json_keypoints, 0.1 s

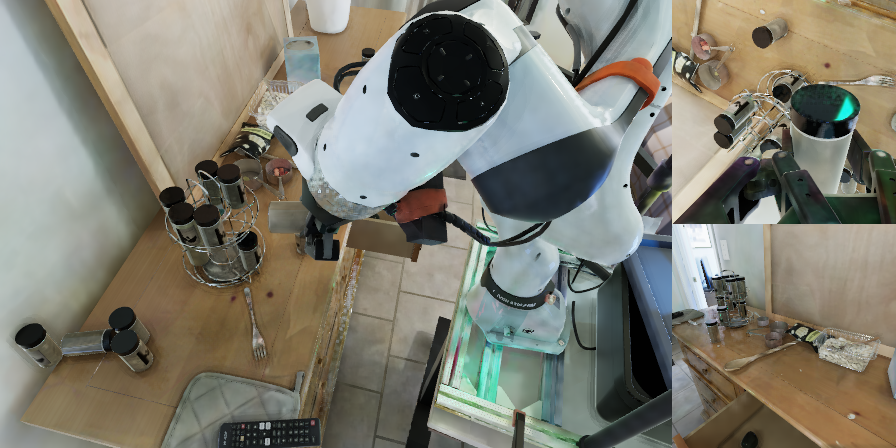R 335 254 657, 43 -30 -85, -33 82 -46, 43. Camera 169 579 1074, 24 -60 -77, -93 -37 0
{"arm": {"points": [283.2, 290.6, 758.9, 345.0, 228.3, 671.2, 324.3, 279.8, 642.4]}}

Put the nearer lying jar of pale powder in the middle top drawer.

{"arm": {"points": [332.3, 253.9, 733.9, 374.3, 204.2, 632.4, 369.2, 224.4, 623.0]}}
